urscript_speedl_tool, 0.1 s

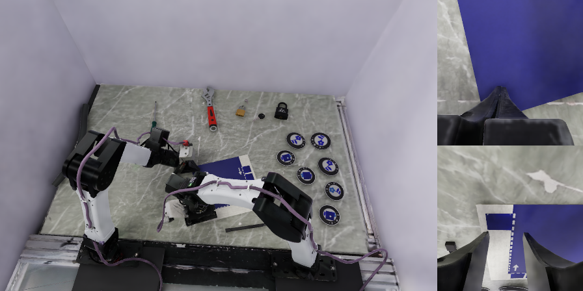R -27 891 292, -5 100 3, -29 -5 96, 40. L -74 900 458, 92 40 -4, -4 0 -100, 0. Camera 920, 1 85 53, 100 -1 0

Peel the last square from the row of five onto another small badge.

speedl(in_tool([-0.008, 0.002, 0.008, 0.00, 0.01, 0.03]), a=5) # right
rq_move(135) # right
speedl(in_tool([-0.003, 0.000, 0.002, 0.00, 0.00, 0.00]), a=5) # left
rq_move(255) # left
